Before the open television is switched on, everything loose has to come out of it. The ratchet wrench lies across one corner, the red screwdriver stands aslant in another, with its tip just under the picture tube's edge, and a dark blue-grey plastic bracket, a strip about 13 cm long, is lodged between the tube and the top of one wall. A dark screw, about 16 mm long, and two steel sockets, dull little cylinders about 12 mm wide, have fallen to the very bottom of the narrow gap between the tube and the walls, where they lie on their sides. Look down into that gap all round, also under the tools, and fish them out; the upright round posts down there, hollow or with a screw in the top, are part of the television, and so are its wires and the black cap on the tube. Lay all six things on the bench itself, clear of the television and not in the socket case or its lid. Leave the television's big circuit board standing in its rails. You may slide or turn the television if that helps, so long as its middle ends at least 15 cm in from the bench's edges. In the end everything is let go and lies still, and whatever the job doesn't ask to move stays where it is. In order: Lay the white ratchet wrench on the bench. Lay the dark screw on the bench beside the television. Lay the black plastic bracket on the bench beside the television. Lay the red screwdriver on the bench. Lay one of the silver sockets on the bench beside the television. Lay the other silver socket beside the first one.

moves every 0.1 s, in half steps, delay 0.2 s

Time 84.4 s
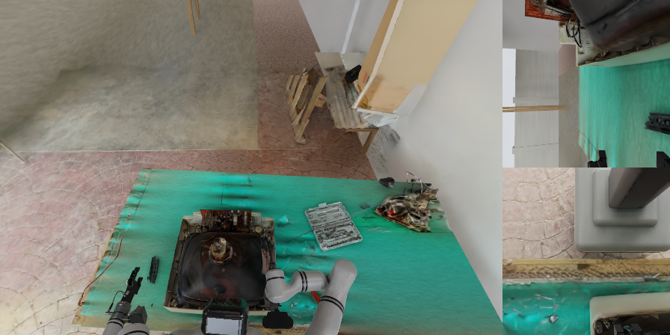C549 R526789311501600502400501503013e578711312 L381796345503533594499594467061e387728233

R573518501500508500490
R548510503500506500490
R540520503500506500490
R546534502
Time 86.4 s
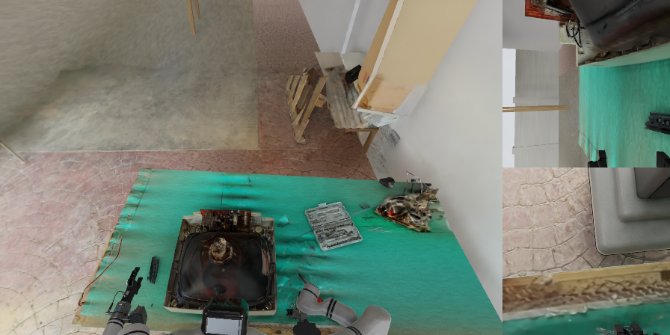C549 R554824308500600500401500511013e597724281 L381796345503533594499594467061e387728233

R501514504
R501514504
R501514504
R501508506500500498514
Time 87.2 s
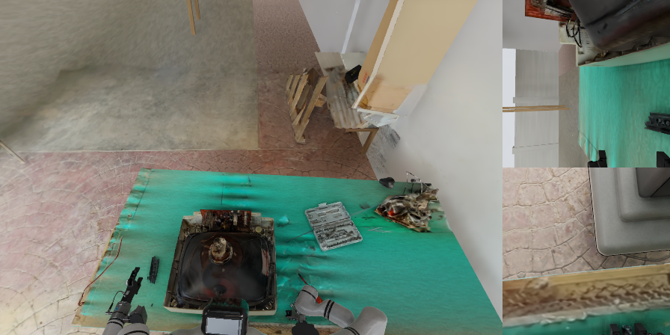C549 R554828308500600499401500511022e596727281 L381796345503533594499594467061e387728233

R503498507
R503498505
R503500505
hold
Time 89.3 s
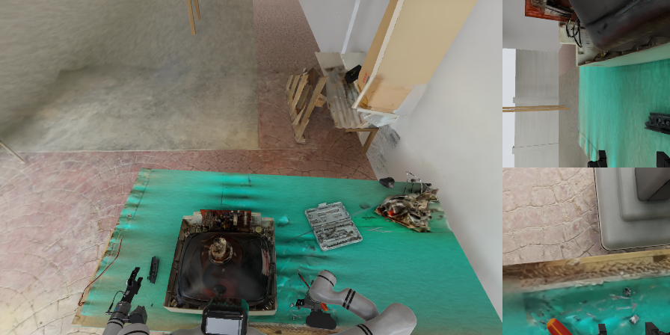C549 R563798312501600501401501511049e604703280 L381796345503533594499594467061e387728233

hold
hold
hold
hold
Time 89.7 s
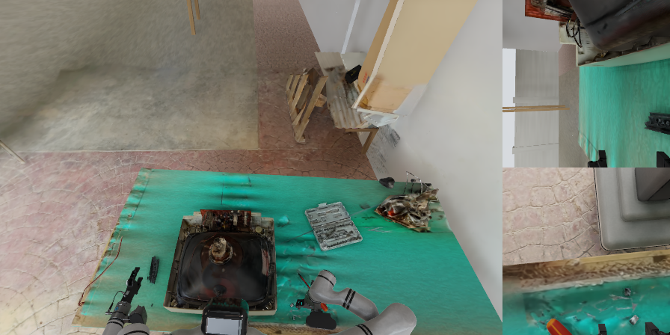C549 R563798312501600501401501511049e604703280 L381796345503533594499594467061e387728233

hold
hold
hold
hold
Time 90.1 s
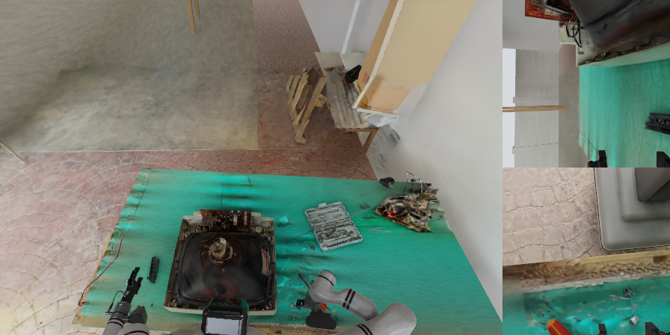C549 R563798311501600500401501511049e604703280 L381796345503533594499594467061e387728233

done
